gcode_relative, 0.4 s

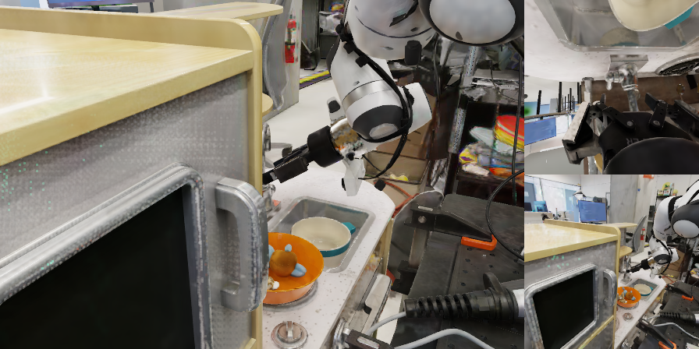R 710 -333 160, 81 23 -54, -21 97 10, 88. Camera 272 433 563, 46 -78 -42, -86 -51 0

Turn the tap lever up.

G91 G1 X20.8 Y4.8 Z-14.7 A0.1 B0.0 C0.0 S88.1
